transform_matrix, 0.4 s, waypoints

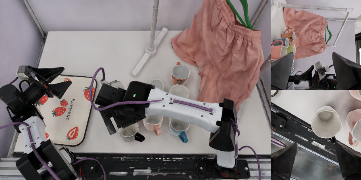R 120 85 190, 23 25 -94, 50 -86 -11, 83. L 278 303 269, 82 -57 -1, 1 0 100, 83. Camera -170 17 948, 50 3 -87, 1 -100 -3
right matrix: 0.836 0.497 0.232 0.120 0.441 -0.861 0.254 0.085 0.326 -0.110 -0.939 0.190; gripper: 0.083
left matrix: 0.574 0.008 0.819 0.278 0.819 0.002 -0.574 0.303 -0.006 1.000 -0.005 0.269; gripper: 0.083

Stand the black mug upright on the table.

right matrix: 0.831 0.499 0.247 0.119 0.413 -0.850 0.328 0.087 0.373 -0.170 -0.912 0.200
